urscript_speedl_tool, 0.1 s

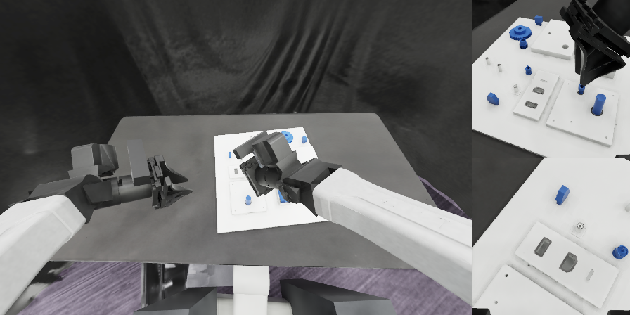R 45 480 211, -38 79 49, 80 1 60, 25. L -153 417 180, 81 43 41, 45 0 -89, 35. Camera 547, -3 84 54, 100 4 0

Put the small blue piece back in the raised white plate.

speedl(in_tool([-0.030, 0.003, 0.027, -0.01, -0.10, 0.00]), a=5) # right
rq_move(167) # right
speedl(in_tool([0.000, 0.000, 0.000, 0.00, 0.00, 0.00]), a=5) # left
rq_move(135) # left
